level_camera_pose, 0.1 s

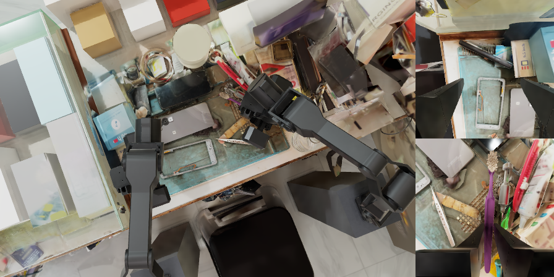R 132 1156 150, -29 95 13, 42 0 91, 11. L -155 1113 -8, -16 98 -7, -33 2 95, 82. Camera 1220, 0 100 7, 100 0 0
R533789287471595513542500591011 L461778248484598493467502595082

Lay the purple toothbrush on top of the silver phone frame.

R533789287471595513542500591005 L451772240477597488465503594083
